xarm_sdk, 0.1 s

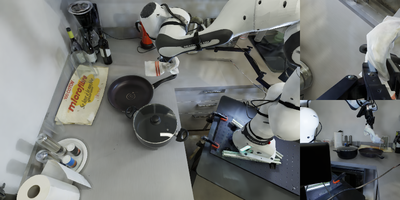R 534 -111 328, -22 -39 -89, 39 80 -45, 18. Camera 319 554 921, 27 -51 -82, -89 -47 0
arm.set_servo_cartesian([534.4, -110.8, 327.7, -153.2, -1.4, 153.4])
arm.set_gripper_position(172)

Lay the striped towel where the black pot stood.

arm.set_servo_cartesian([517.7, -68.8, 330.8, -154.7, -1.5, 151.4])
arm.set_gripper_position(0)
